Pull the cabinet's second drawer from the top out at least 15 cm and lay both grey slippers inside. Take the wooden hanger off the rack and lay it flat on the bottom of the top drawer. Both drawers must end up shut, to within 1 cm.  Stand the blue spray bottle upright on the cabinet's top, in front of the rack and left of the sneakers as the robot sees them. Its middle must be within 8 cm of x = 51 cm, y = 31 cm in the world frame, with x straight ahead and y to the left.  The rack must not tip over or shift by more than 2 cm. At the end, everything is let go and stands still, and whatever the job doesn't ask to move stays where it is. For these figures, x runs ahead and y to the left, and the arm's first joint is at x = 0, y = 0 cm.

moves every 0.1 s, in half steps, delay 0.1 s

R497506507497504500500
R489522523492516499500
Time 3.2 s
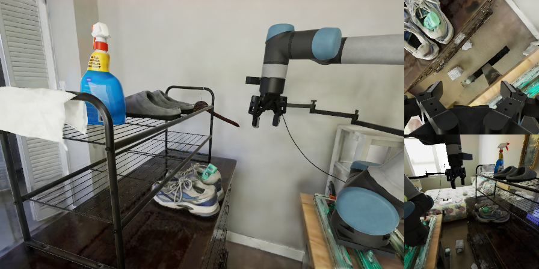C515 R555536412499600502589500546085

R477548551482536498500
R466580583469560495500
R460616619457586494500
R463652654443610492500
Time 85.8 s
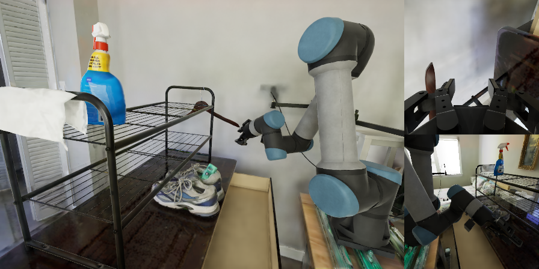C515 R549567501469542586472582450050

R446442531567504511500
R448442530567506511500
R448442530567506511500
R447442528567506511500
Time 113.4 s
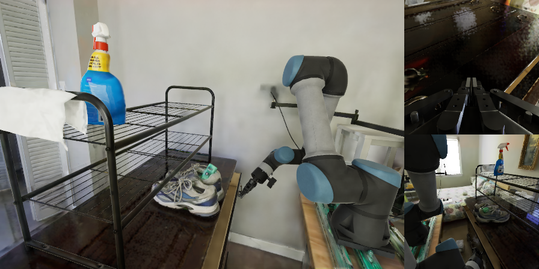C515 R552635463429558460482430431001

R467500512494510509499
R469500512496508508499
R471498511495508506499
R471498511495508506499
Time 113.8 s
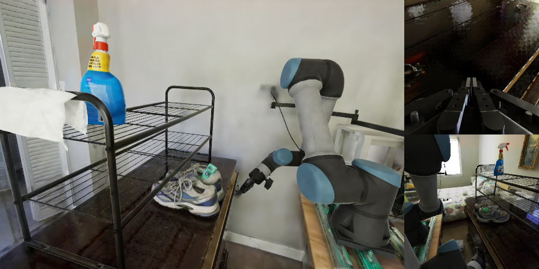C515 R548635464426555461482428433001

R473498510495508506499
R474500509496506505499
R476500507497506507499
R479500508497506507499
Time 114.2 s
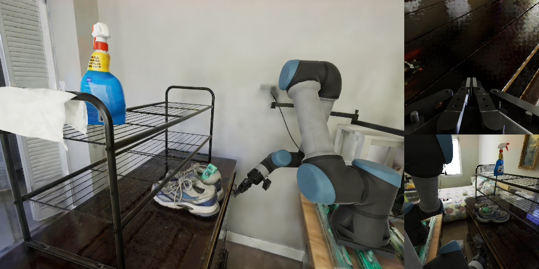C515 R546635465424552462481426435001

R480500507496506505499
R480500507498504504499
R482500506498504504499
R485500506
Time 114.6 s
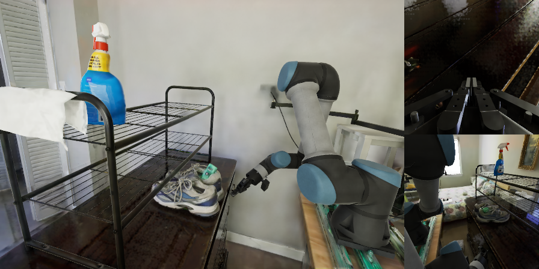C515 R544635466422550463481425437001

R486498505
R486498505500502503499
R488498504498502504499
R488498504
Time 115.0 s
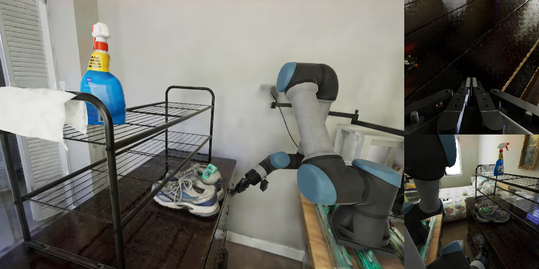C515 R542635466421549464481424437001

R488500504498504504499
R488500504
R488500504
R488500504
